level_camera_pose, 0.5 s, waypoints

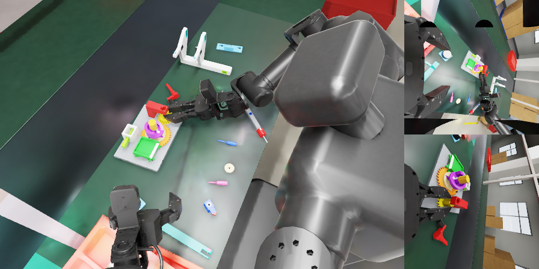R -126 847 611, -93 37 6, 7 0 100, 26. L -137 696 239, -8 71 70, 99 0 11, 108. Camera 886, 0 85 52, 100 0 0
R469712403407537506507500600026 L466674310492571570599500511108

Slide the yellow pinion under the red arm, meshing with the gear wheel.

R468712401407537506507500600042 L466674310492571570599500511107
